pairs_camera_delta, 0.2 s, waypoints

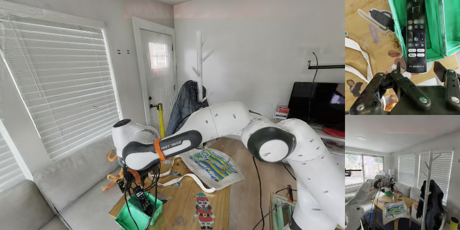R -169 347 642, 7 93 36, -74 29 -61, 65. Camera 618, -6 -93 -36

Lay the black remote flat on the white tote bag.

position x=+3 y=-2 z=-3 rotation rx=-0.3 ry=-0.2 rz=+0.1 grip=-1
